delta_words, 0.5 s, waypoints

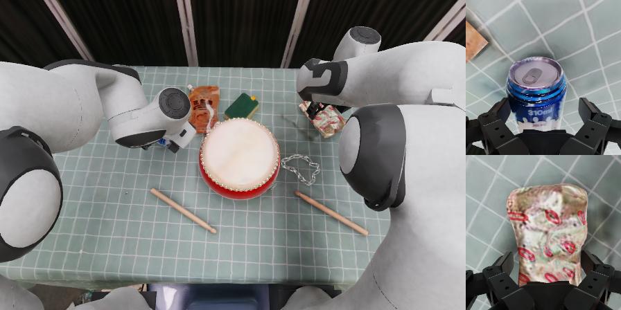R 304 823 482, 1 100 -2, -85 0 -53, 85. L -236 813 395, -36 90 23, -55 0 -84, 85. Camera 854, 1 93 36, 100 -1 0

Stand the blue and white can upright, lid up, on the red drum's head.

R down 10 away 5 tipaway 1 ccw 1 L right 4 down 9 away 9 tipaway 0 close 1
